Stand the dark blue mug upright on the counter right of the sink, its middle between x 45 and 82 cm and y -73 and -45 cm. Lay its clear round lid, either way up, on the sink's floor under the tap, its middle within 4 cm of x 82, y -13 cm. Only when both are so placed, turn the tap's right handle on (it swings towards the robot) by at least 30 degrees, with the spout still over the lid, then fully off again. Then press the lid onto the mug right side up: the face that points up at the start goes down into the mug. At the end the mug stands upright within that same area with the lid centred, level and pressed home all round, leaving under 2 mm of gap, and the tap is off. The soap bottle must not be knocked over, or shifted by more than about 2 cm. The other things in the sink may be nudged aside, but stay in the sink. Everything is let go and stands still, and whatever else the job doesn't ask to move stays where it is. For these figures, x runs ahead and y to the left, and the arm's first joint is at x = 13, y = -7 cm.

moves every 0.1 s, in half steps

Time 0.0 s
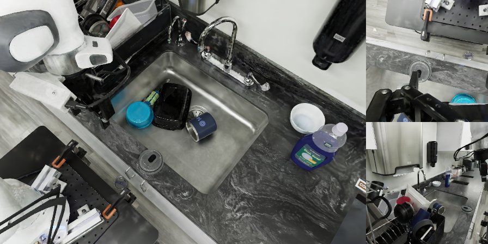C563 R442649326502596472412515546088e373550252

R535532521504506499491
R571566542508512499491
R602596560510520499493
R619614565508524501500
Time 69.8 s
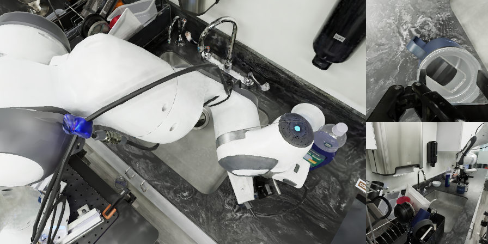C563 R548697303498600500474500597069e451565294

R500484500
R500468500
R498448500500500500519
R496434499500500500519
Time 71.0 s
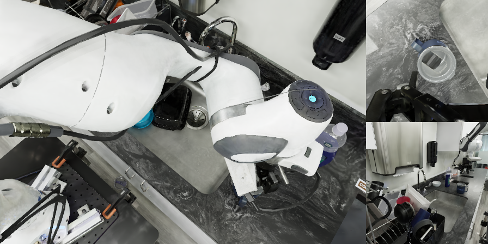C563 R542667303498600502473498596089e435552288

R487490496
R495504497494504501500
R500508498494502501500
R502504498
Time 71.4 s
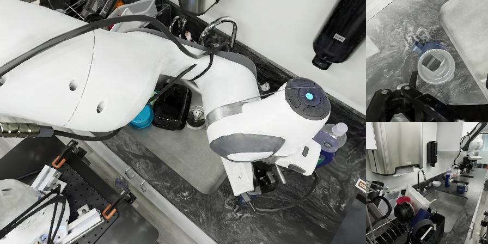C563 R540666302498600501473498596089e433551288

R504502499
R506502499
R506502499
R506502499
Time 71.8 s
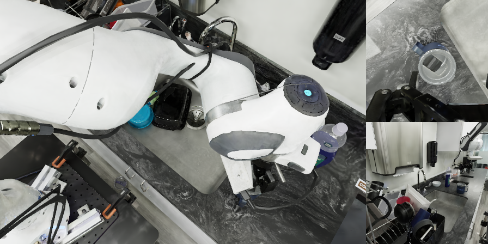C563 R540666302498600500474500596089e433551288

R506502499
R506502499
R506500501
R506500501
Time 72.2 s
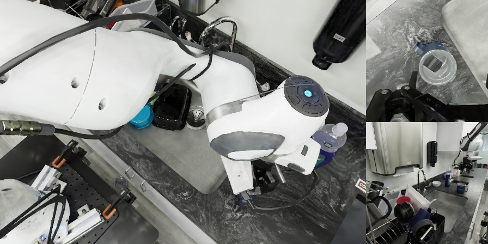C563 R540667302498600499474500596089e433551288

R504500501
hold
hold
hold
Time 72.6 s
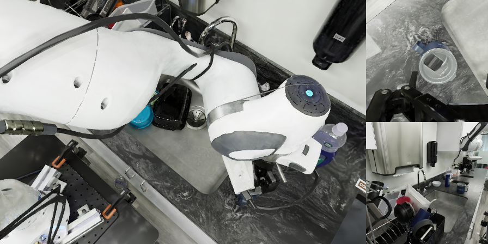C563 R541667302498600499474500596089e434551289

hold
hold
hold
hold
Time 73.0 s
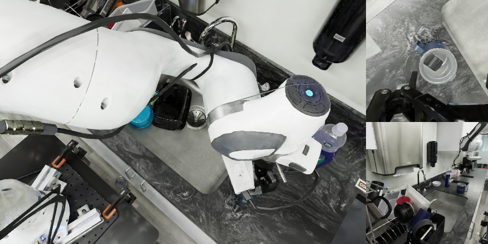C563 R541667302498600499474500596089e434551289

hold
hold
hold
hold
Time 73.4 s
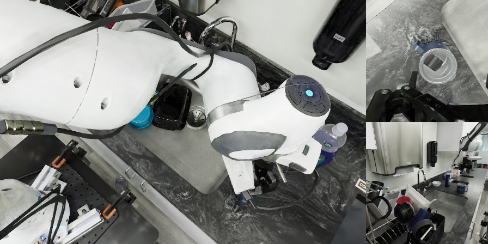C563 R541667302498600499474500596089e434551289

hold
hold
hold
hold
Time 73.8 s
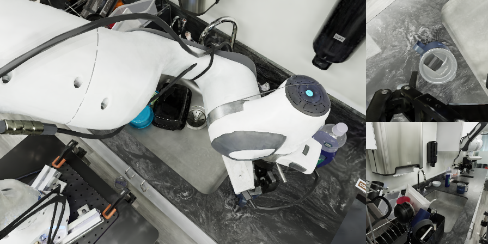C563 R541667302498600499474500596089e434551289

done
